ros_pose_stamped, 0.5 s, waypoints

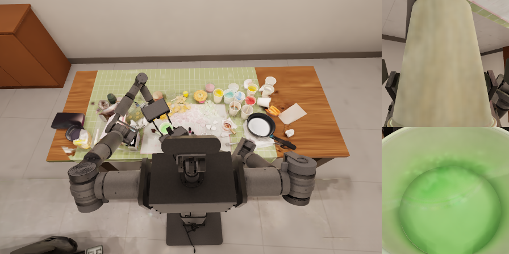R 386 146 190, 70 44 -56, 53 -85 -1, 71. L 417 162 183, -71 -45 -55, 54 -84 -1, 79. Camera -170 -6 1255, 48 1 -88, -2 -100 -2
right_pose: {position: {x: 0.3857, y: 0.1456, z: 0.1896}, orientation: {x: -0.849, y: -0.239, z: -0.452, w: 0.132}}
right_gripper: {position: 0.0712}
left_pose: {position: {x: 0.4174, y: 0.1623, z: 0.1826}, orientation: {x: 0.844, y: 0.248, z: -0.457, w: 0.131}}
left_gripper: {position: 0.0795}

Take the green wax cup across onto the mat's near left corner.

right_pose: {position: {x: 0.3877, y: 0.1452, z: 0.1909}, orientation: {x: -0.848, y: -0.240, z: -0.455, w: 0.129}}
right_gripper: {position: 0.0711}
left_pose: {position: {x: 0.4015, y: 0.1536, z: 0.1696}, orientation: {x: 0.844, y: 0.248, z: -0.459, w: 0.127}}
left_gripper: {position: 0.0799}
